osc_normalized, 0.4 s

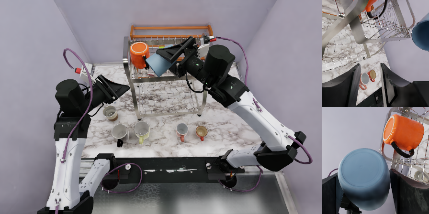R 309 21 480, 75 67 -1, 24 -28 -93, 71. L 248 185 377, 79 -59 -15, -28 -57 77, 35. Camera -113 42 855, 49 -1 -87, -1 -100 0

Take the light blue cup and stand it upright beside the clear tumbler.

[-0.153, 0.087, -0.160, 0.189, 0.279, 0.000, 0.32, -0.133, -0.215, 0.148, -0.355, -0.168, -0.066, 0.19]
